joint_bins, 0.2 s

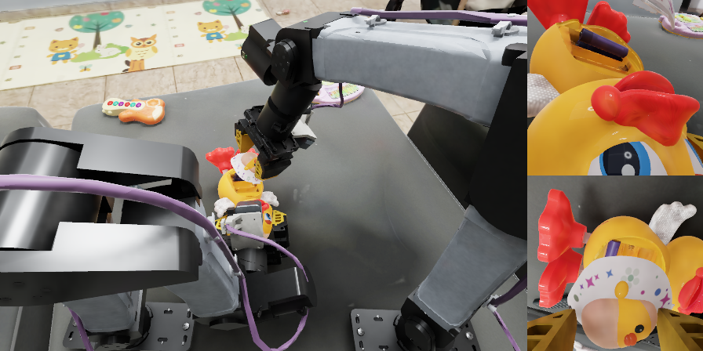R joints 39 102 83 -59 -18 97, 260 44 137, -5 37 -93, -84 -52 -16, 49. L joints -81 101 18 19 -74 -71, 189 44 45, 97 2 -25, 6 -99 14, 82. Camera -70 26 551, 58 0 -81, 3 -100 2

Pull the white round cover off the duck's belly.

128 128 128 128 128 128 83 128 128 127 131 129 129 113
